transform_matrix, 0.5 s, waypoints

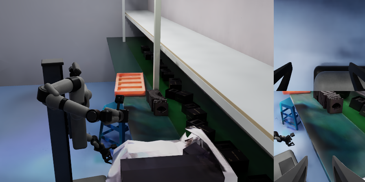R 260 -375 173, 51 77 -38, 84 -53 7, 37. L 281 217 -493, 54 0 -84, 0 -100 0, 89. Base. Camera -64 -1776 840, 25 90 -34, 96 -27 0
right matrix: 0.147 0.845 0.514 0.260 0.357 -0.530 0.769 -0.375 0.923 0.070 -0.379 0.173; gripper: 0.037
left matrix: 0.844 -0.003 0.536 0.281 -0.002 -1.000 -0.001 0.217 0.536 0.000 -0.844 -0.493; gripper: 0.089
base: 0.000 0.000 0.000

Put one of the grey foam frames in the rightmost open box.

right matrix: 0.140 0.841 0.523 0.260 0.362 -0.535 0.763 -0.374 0.921 0.083 -0.380 0.173
left matrix: 0.841 -0.004 0.542 0.281 0.000 -1.000 -0.007 0.218 0.542 0.006 -0.841 -0.492
base: 0.024 0.006 0.038
